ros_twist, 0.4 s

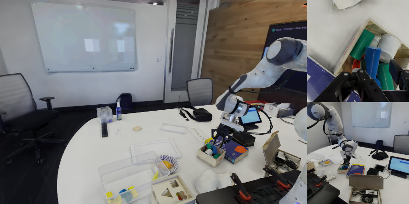R 504 -70 109, -21 41 -89, 55 80 24, 42. Camera -165 592 720, 89 -28 -36, -28 -96 3

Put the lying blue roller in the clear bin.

twist: {linear: {x: -0.010, y: 0.020, z: -0.048}, angular: {x: 0.00, y: 0.00, z: 0.00}}
gripper: {position: 0.043}
